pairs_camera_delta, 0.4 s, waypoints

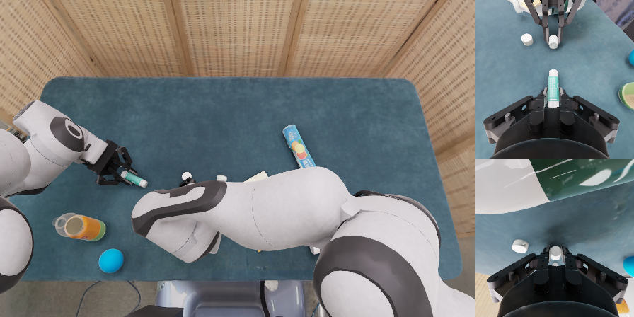R -198 121 847, -52 8 85, -41 85 -33, 23. L -345 57 870, 45 51 73, -42 84 -33, 23. Camera 857, 0 -36 -93

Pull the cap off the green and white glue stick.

R: position x=+2 y=+0 z=-1 grip=+24 | L: position x=+0 y=+0 z=-1 rotation rx=+0.0 ry=+0.0 rz=+0.0 grip=+23
